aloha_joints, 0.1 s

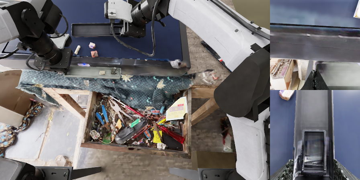R joints 31 135 133 -51 -18 -61, 479 49 167, 32 57 -76, 92 2 40, 47. L joints -10 102 81 -62 -3 -10, 348 254 99, 12 3 -99, -2 -100 -3, 2. Camera 53 2 552, 43 0 -90, 1 -100 0
[-0.183, 1.780, 1.410, -1.085, -0.045, -0.173, 0.02, 0.549, 2.355, 2.326, -0.894, -0.320, -1.065, 0.50]

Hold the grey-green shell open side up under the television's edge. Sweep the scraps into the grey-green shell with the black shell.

[-0.151, 1.727, 1.370, -1.057, -0.017, -0.109, 0.00, 0.543, 2.400, 2.362, -0.846, -0.284, -1.030, 0.03]
